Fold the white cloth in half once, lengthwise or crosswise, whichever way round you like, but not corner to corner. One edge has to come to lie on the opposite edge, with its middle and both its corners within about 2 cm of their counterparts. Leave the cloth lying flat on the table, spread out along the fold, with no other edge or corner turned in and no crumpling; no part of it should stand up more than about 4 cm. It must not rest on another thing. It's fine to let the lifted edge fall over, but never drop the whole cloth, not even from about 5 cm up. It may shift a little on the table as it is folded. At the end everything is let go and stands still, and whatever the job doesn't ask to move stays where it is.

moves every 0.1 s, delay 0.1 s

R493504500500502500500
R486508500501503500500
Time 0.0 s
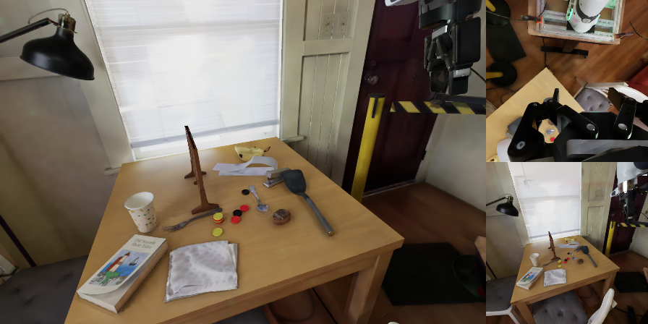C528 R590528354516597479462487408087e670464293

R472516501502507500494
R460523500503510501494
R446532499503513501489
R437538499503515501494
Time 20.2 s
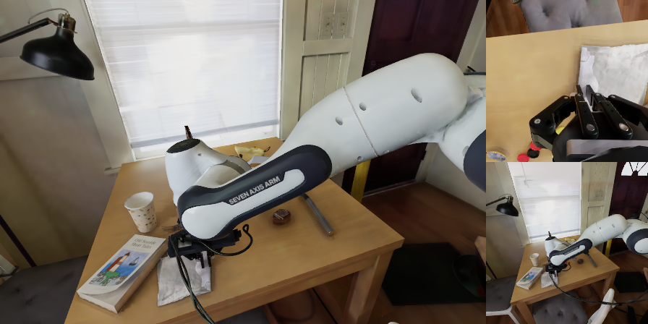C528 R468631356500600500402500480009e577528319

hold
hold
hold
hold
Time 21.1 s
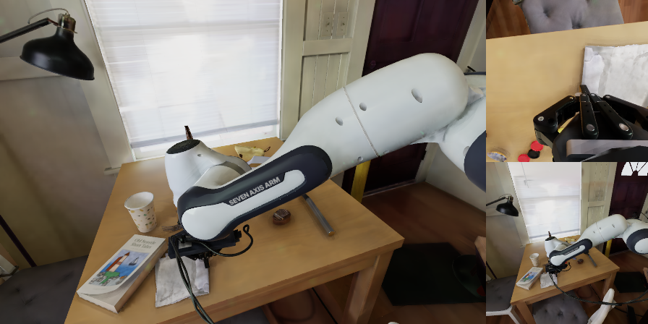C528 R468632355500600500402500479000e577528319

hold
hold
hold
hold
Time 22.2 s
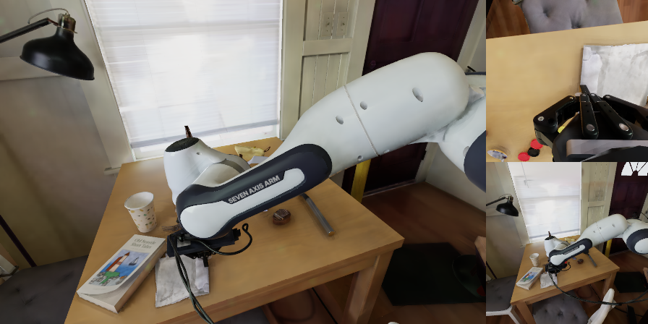C528 R468630356500600500402500480000e577528319

R487496499498500503500
R489499498498500503500
R491504498
R493508497
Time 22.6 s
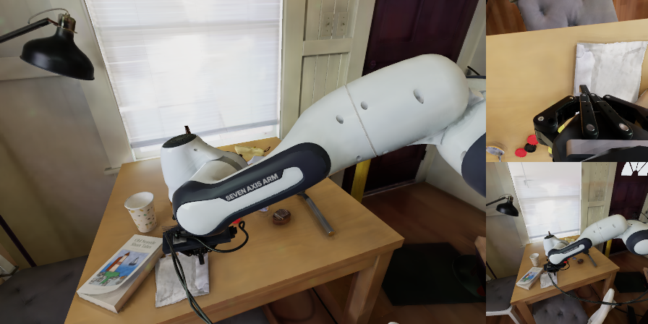C528 R465629356498600501402499479000e576529319

R493510497
R494510497
R495509497
R496506497
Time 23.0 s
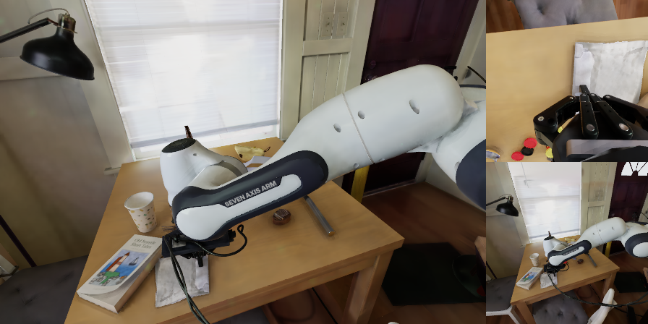C528 R464631356498600501402498479000e576532319

R497503497
R497503497
R498503498
R498503498
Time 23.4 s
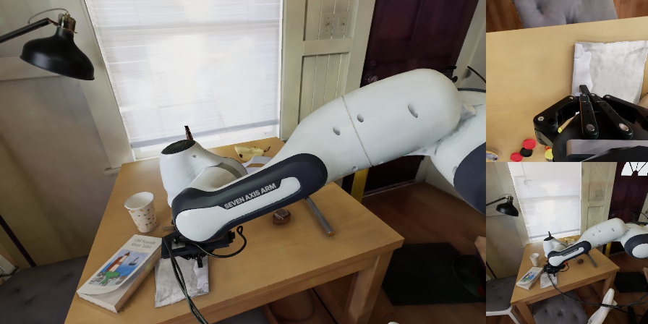C528 R464632356498600501402498479000e576534319

R498503498
R498503498
R498503498
R499502498
R499502498
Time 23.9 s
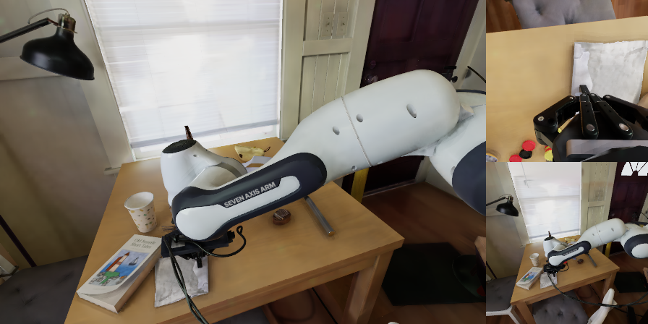C528 R463632356497600500402497480000e576534319

R499502498
R499502498
R500502498
R500502498
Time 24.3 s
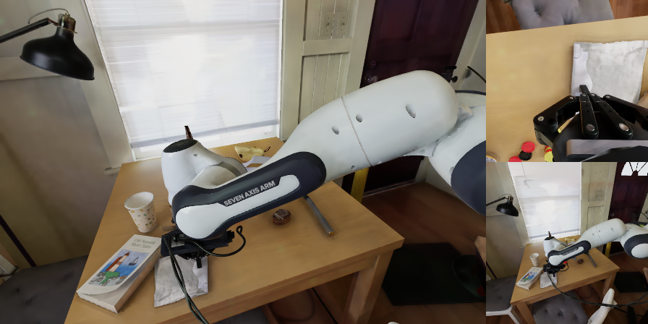C528 R463632356496600499402496480000e576534320

R500502499
R500502499
R500502499
R500502499
R500502499
R500502499
R501502499
R504502500
R508502501
R517502503
R525502505
R536502508
R547502511
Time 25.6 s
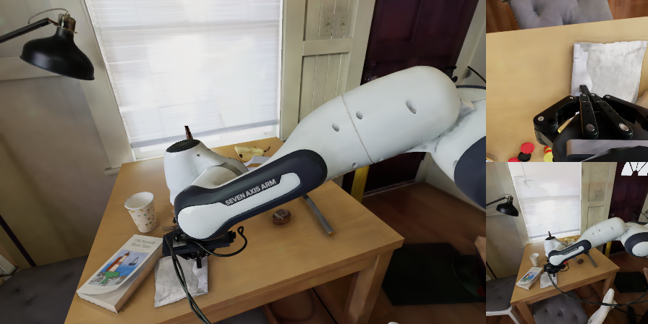C528 R463632356495600499402495480000e576532320

R557502513500500496500
R562503513500500495500
R557503510500500495500
R554503507500500496500
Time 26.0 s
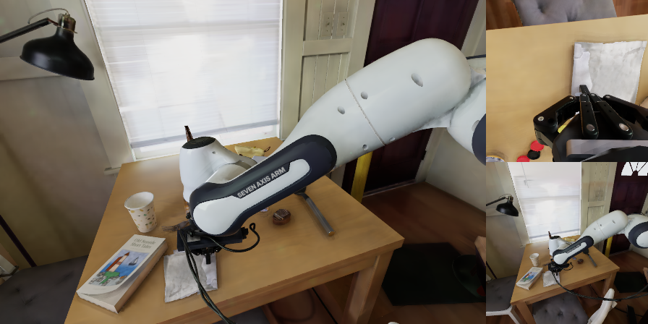C528 R469632358493600499402493480000e578523320

R549503505500500496500
R546503504500499496500
R543503504500499496500
R538503504500500496500
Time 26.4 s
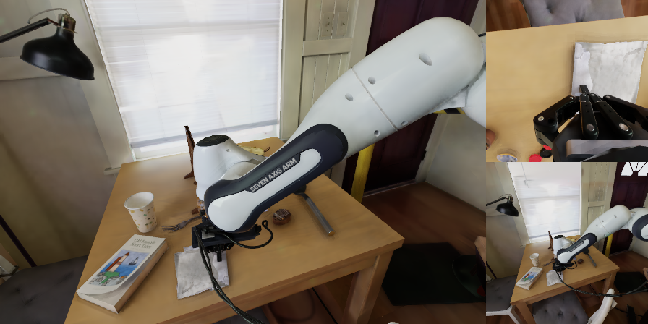C528 R477632360494600499402494480000e581515321

R536502504500500497500
R534502504500500497500
R534502504500500497500
R534502504500499497500
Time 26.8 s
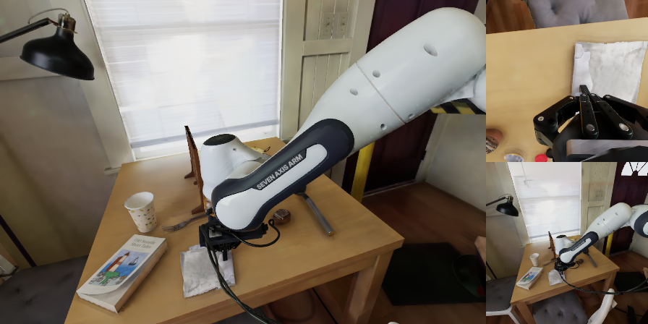C528 R480632361494600499402494480000e582512321

R531502504501499497500
R528502503501500497500
R526502503501500497500
R524502503500500497500
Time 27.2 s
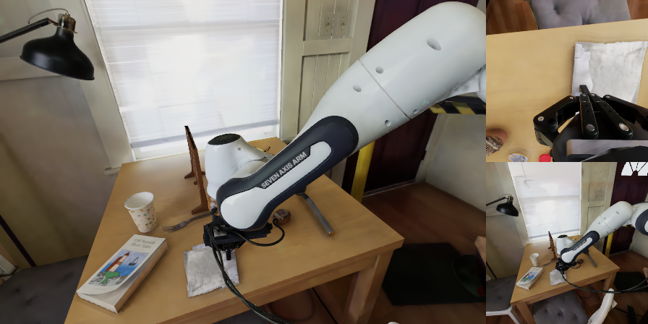C528 R483632361494600499402494480000e583510321

R524502503500500497500
R523502503500500497500
R523502503501500497500
R523502503501500497500
R523502503501500497500
R523502503501499497500
R523502503501499497500
R523502503501500497500
R523502503501500497500
R523502503501500497500
R523502503501500497500
R500500500500500500500
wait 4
R499494500
R497487500500500501500
R485478497500501502536
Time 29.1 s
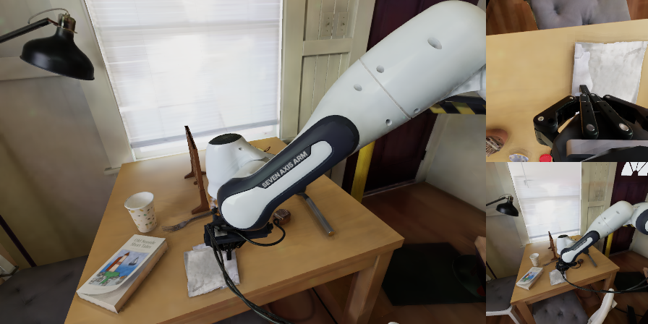C528 R483632361494600499402494480000e583510321

R473470494499502503536
R462471492499502503533
R455476491500503503524
R464484495501504502515
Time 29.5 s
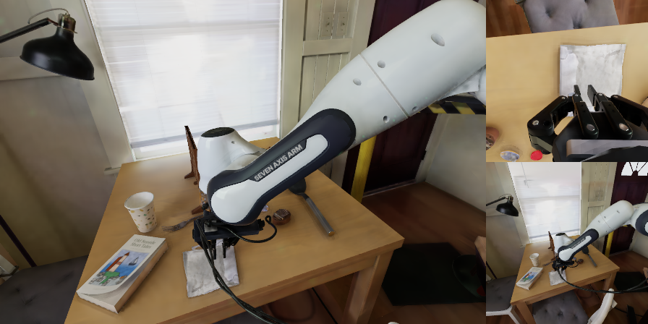C528 R477627359491600497403490480021e583511321

R465495496501504502506
R467502498501504502500
R468503499501504502500
R475500501501504501500
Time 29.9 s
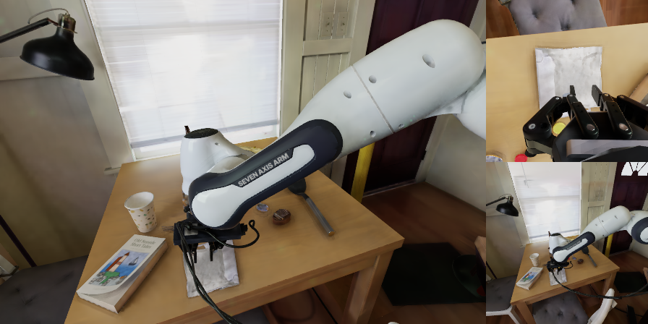C528 R465627355488599497403487481036e579519320

R479500502501504501500
R483500502501504500500
R486499502501503500500
R488498502501503500500
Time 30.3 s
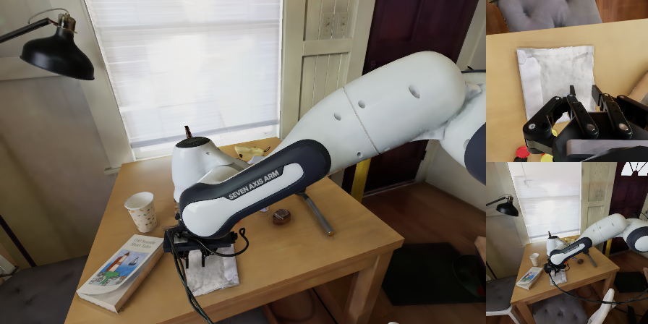C528 R460630354487599496403486481036e577528320

R490498503501503500500
R492498503501503500500
R494500503501503500500
R496502503501503499500
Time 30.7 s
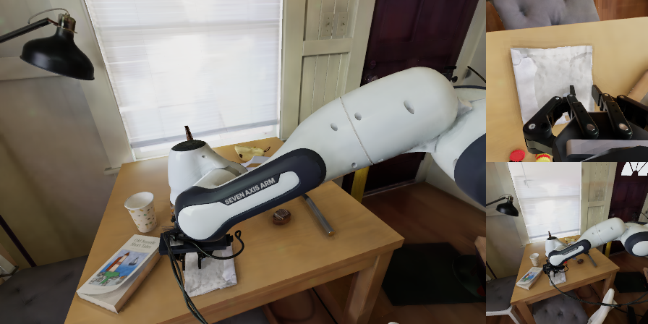C528 R458632354486599496403486481036e576533320

R497504503501503499500
R498504503501503499500
R499504503501504500500
R500503503501504500500
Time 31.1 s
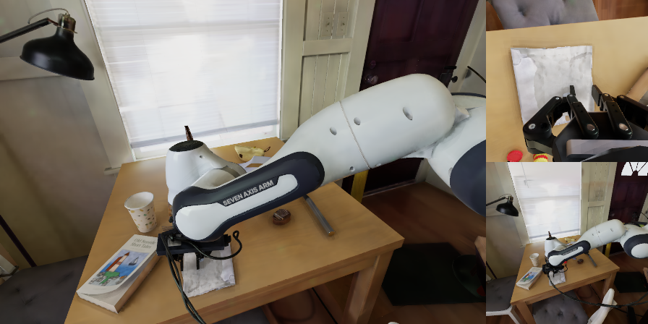C528 R457632354486599496403486481036e576535320

R501503503501503499500
R501503503501503499500
R501503503501503499500
R501503503501503499500
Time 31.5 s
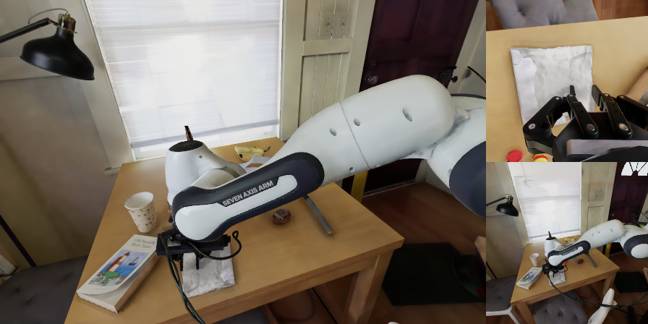C528 R457632354486599496403486481036e576535320

R502503504501503499500
R502503504501503499500
R502503504501503499500
R502503504501503499500
R502503504501503499500
R502503504501503499500
R502503504501503499464
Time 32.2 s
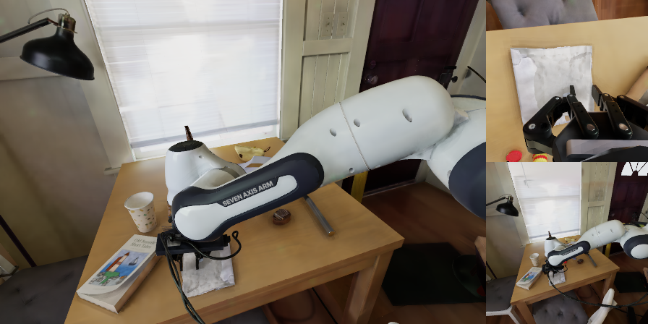C528 R456632354486599496403486481036e576536320

R502503504501503499464
R502504504501503499467
R502504503501503499476
R502503503501503499486
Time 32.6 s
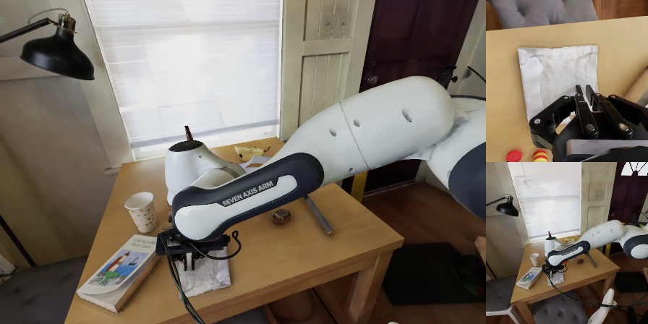C528 R457632354486599496403486481009e576536320

R502503503501503500495
R502502503501503500500
R502502503501503500500
R502502503501503500500
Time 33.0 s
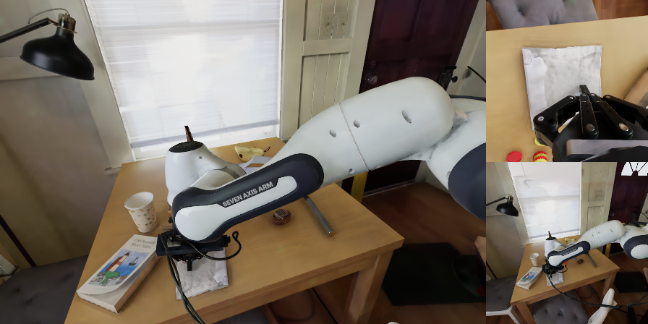C528 R457632354486599496403486481000e576536320

R502502503
R502502503
R502502503
R502502503
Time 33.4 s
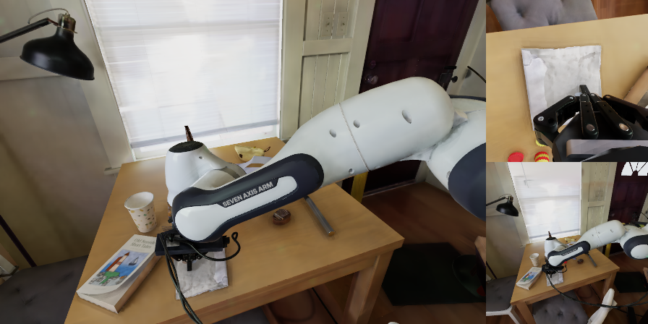C528 R457632354486599496402486483000e576536320

R502502503
R502502503
R502502503
R502502503
R502502503
R502502503
R502502503
R502502503
R502502503
R502502503
R502502503
R502502503
R502502503
R504502502
R506502502
R512502503
R518502504
R526502505
R532502507
R539502507501499497500
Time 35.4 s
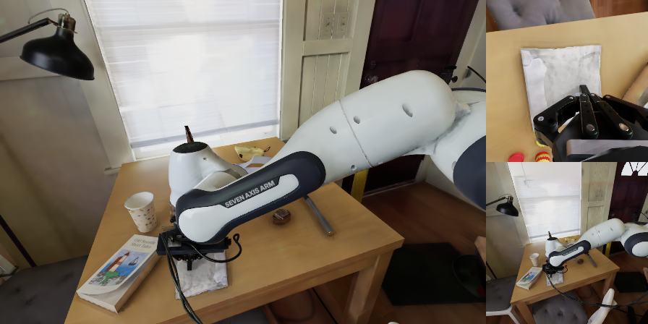C528 R457632355483599497403483485000e576532320

R543502508501499496500
R540502506500498495500
R540502505500497495500
R538502505500497495500
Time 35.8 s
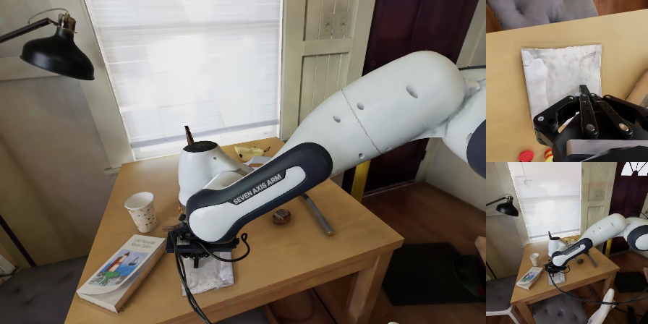C528 R461632356483598498402483486000e577526320

R535502504500497496500
R534502503500497496500
R533502503500497497500
R532501503500497497500
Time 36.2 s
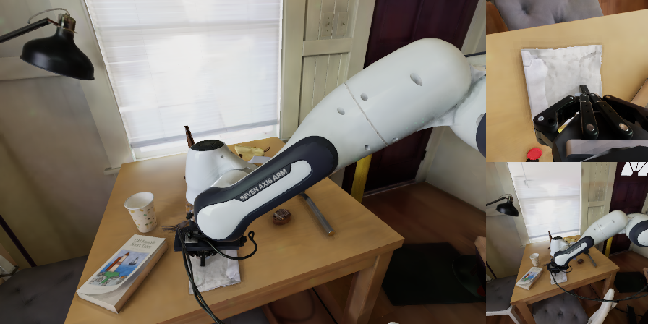C528 R465632357484599498402484487000e579521320

R529501502500496497500
R529501502500496496500
R528501502499496496500
R525501502499497497500
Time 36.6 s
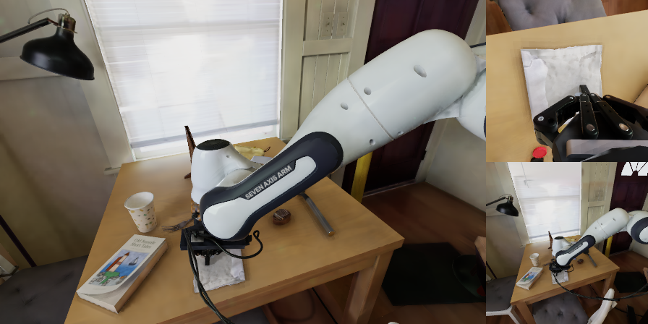C528 R468632358484599498402484487000e580518320

R523501501499497497500
R521501501500497497500
R519501500500496497500
R519501500500496497500
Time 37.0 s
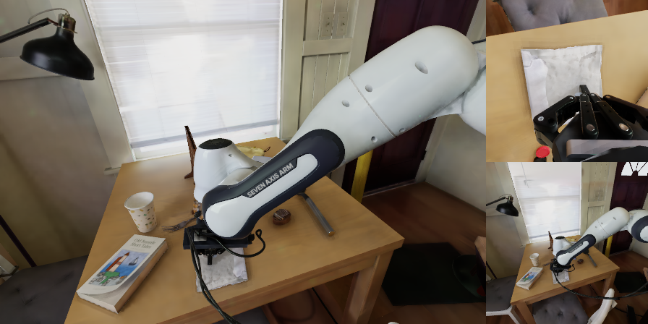C528 R470632358484599498402484487000e580517321

R519501500500496497500
R518501500500496497500
R518501500500497497500
R518501500500497497500
R518501500500497497500
R518501500500497497500
R518501500500497497500
R518501500500497497500
R518501500500497497500
R518499500500497497500
R518496500500497497500
R518488500500497497500
R518479500500497497500
R510477499500497494536
R502475497501496492536
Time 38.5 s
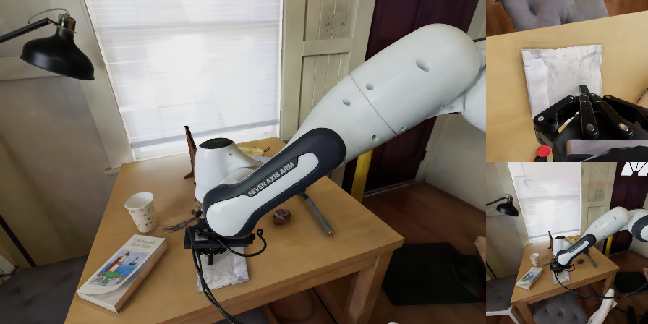C528 R471632358485599498402485487001e580516320

R495475497502497491533
R488479498503497492524
R485485501504498493515
R485491503504499493506
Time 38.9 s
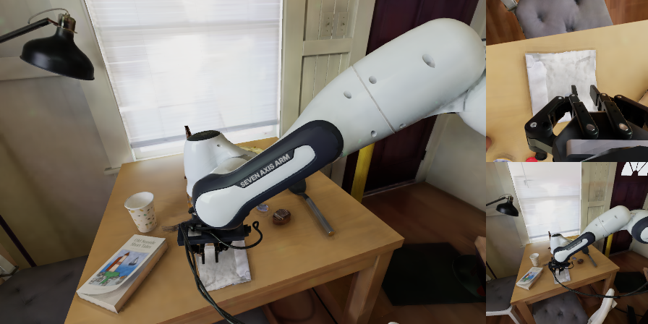C528 R470628356493600496401492485033e580518320

R486494505504499494500
R486493506505499495500
R487492507505499496500
R490491507505499497500
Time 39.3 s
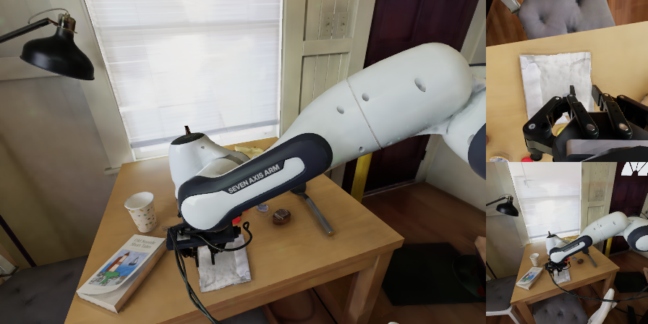C528 R467629355498600496401497484036e577526319

R492492507504500498500
R495490507504500498500
R497489508504500498500
R498487507504500498500
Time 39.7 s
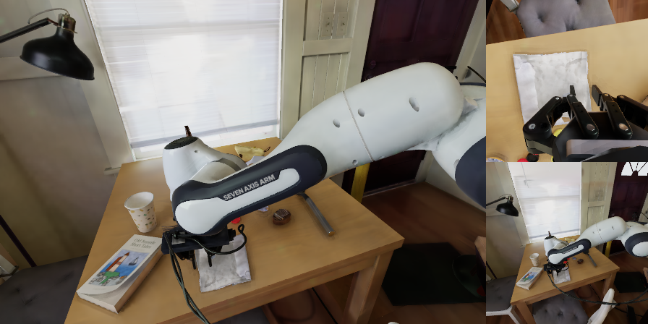C528 R466631355499600497401499484036e576532319

R499485507504500499500
R500485507503499499500
R500485507503499499500
R501486505503500499500
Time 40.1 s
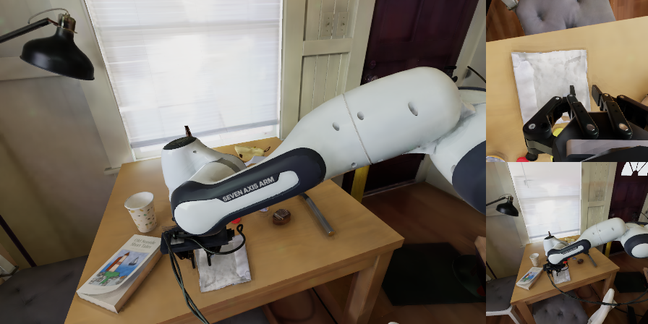C528 R465630356499600498401499484036e576533319

R501490502
R502494500
R503496499
R503498499
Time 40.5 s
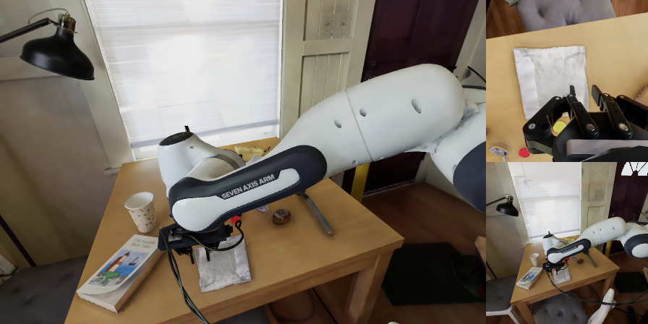C528 R465628357500600500401500484036e576533319

R503499500
R503500499
R503500499
R502501499
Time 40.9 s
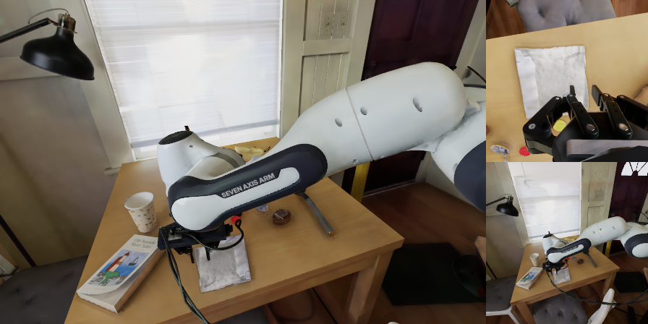C528 R465627357500600500401500484036e576532319

hold
hold
hold
hold
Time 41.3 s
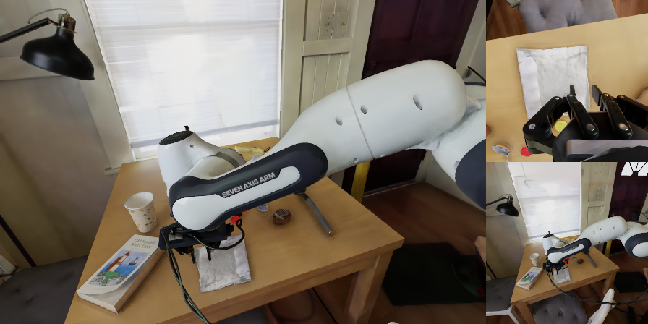C528 R465627357501600500401501484036e576532319

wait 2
R498504500500501500500
R497508500500503500500
R496510500500504500500
R496511500500503500500
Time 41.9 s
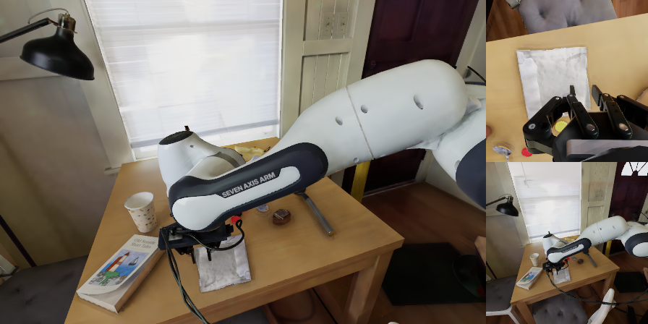C528 R466628356501600500401501486036e576532319

R496513500
R495514501
R494513501
R493512502
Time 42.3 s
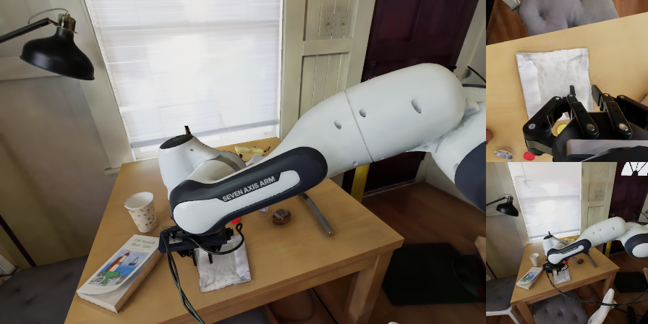C528 R466630356502600500401502487036e576533319

R492511502
R491509502
R491508502
R492506502
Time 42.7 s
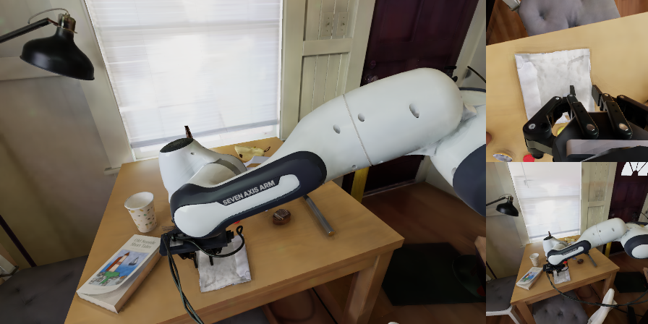C528 R467631356502600500401502487036e576534319

R492506502
R492505502
R492505502
R492504503
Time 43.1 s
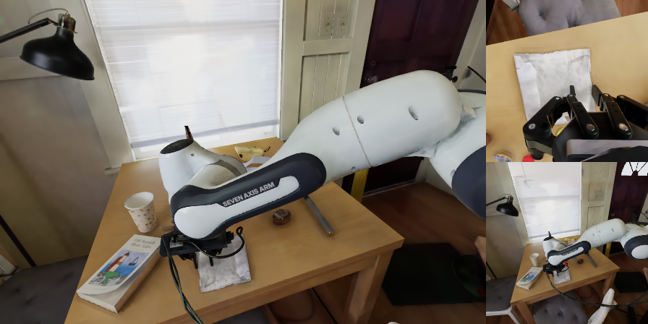C528 R467632356502600500401502488036e576535319

R492500503
R493500502
R495500502
R497500501
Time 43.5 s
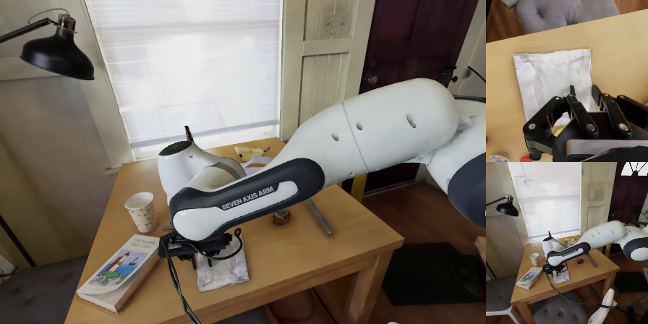C528 R465633356501600501401501488036e575537319

hold
hold
hold
hold
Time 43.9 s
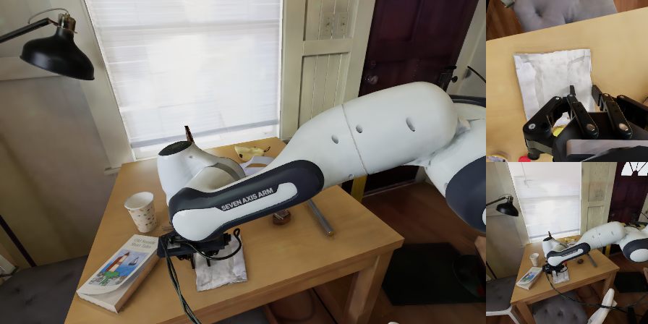C528 R464633356501600501401501487036e575538319

hold
R501500500499501500464
R501500500499500500464
R501501499499500500467
R502503499499500500476
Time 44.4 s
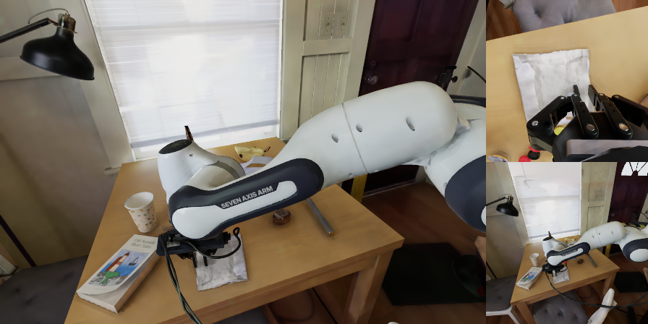C528 R464632357500600500401500488019e575538319

R502502499500500500486
R502502499500500500492
R501501499500500500492
R501501499500500500492
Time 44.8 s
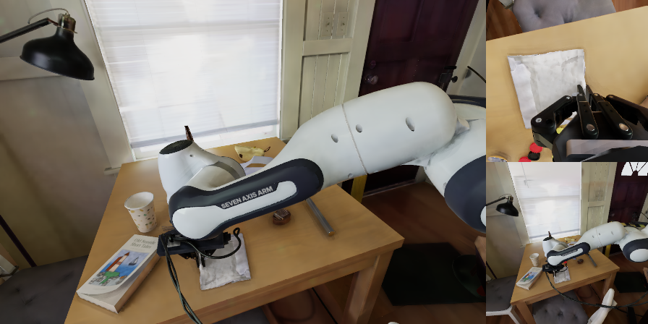C528 R464632357500600500401500488009e575538319

R501501499
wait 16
R498492499499499504492
R495482499499499508492
R485468495498498512492
R479454491497496514492
R477441489497495513492
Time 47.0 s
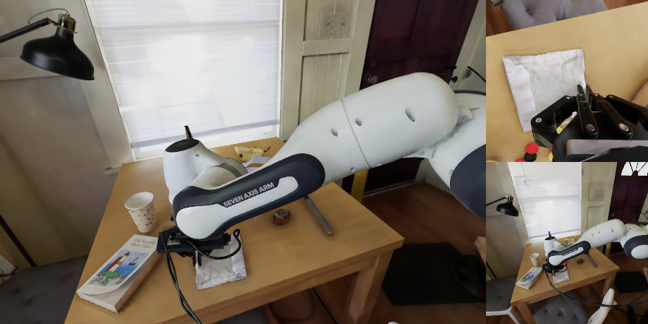C528 R461631357492600500401492489009e576534319

R478432488497495512492
R496431493498495505492
R512434497499496498492
R530444501500496493492
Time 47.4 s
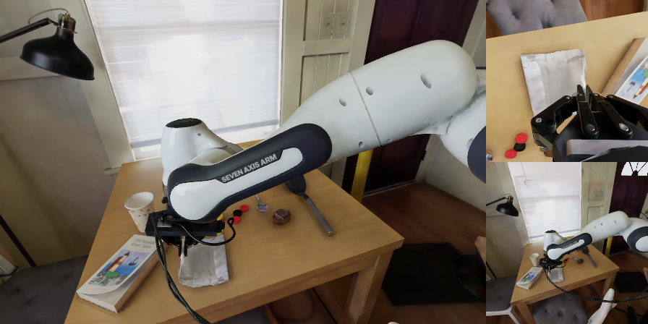C528 R454617355482598498402482488009e577525319

R542451503501497490492
R543460504502497490492
R549466506503497490492
R553469506503496490492
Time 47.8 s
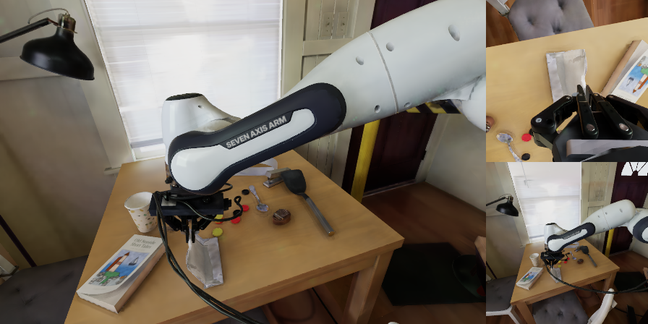C528 R462608356489599497401488488009e580515319

R548472505503496492492
R550478505503496492492
R552483505503497493492
R549486504503497494492
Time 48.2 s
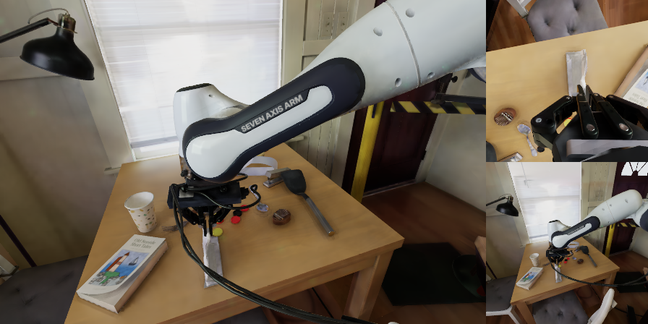C528 R474605358496600497401496488009e585506318

R542491504503497496492
R534494503503496499492
R527495503503496500492
R522495503503496500492
